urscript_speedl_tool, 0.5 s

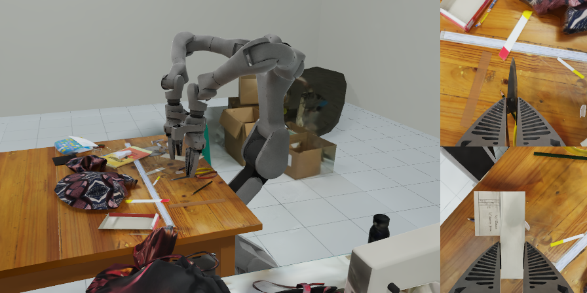R -203 730 1889, 0 100 -1, -45 -1 -89, 46. L -122 718 1648, -12 99 -7, -49 0 87, 19. Camera 803, 0 34 94, 100 0 0

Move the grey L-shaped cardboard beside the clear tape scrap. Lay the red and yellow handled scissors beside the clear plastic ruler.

speedl(in_tool([0.089, 0.056, 0.003, 0.00, 0.00, -0.39]), a=5) # right
rq_move(172) # right
speedl(in_tool([-0.052, -0.060, 0.005, 0.01, 0.00, -0.03]), a=5) # left
rq_move(228) # left
